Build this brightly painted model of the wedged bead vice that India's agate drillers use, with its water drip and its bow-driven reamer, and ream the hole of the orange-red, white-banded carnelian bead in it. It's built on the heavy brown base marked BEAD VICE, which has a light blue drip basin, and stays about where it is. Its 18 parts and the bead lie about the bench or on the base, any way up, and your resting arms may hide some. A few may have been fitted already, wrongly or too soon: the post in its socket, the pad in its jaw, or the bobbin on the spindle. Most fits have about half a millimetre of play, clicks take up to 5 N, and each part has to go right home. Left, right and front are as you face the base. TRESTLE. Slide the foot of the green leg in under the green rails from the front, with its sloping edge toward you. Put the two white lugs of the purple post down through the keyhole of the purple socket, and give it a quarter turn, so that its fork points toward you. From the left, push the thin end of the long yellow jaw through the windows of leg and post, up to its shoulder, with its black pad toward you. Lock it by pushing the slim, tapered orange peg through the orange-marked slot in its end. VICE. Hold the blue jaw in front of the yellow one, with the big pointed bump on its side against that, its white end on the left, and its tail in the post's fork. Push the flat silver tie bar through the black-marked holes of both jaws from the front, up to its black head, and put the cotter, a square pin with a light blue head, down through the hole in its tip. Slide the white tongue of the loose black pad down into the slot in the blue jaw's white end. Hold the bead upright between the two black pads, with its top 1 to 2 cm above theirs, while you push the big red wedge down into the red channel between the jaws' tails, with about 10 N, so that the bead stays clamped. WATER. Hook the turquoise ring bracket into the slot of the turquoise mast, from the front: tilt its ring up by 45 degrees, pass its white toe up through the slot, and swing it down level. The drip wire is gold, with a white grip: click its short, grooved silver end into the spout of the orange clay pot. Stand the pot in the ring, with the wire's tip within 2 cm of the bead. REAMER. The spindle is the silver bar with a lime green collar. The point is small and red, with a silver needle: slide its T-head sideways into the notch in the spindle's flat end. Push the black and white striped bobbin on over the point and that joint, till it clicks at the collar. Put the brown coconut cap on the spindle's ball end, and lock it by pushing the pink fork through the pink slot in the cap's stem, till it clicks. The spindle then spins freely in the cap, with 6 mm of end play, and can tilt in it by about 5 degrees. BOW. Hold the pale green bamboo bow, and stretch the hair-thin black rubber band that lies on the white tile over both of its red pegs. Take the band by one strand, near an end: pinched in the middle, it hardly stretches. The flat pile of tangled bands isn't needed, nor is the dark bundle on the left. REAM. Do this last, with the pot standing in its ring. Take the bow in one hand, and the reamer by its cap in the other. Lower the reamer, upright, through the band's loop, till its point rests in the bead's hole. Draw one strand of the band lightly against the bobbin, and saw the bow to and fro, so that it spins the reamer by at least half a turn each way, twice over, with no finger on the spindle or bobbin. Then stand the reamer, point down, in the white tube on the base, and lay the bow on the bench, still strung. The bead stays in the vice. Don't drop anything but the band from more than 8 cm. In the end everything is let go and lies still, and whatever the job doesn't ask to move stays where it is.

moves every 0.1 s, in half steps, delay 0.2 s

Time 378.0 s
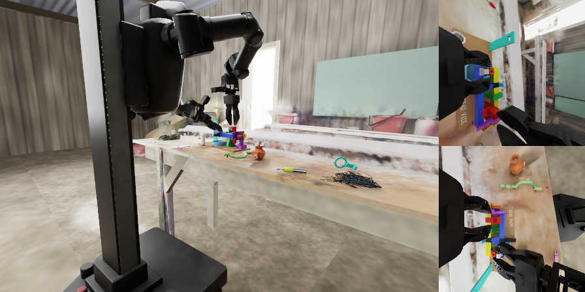C510 R519526575507600502436503577033e534422502 L500538602566552554564499423032e375506560

R499502496
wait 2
R517500491499502496500e503498493
R558498473499508484500e514490475
R612490446498516470500e526482452
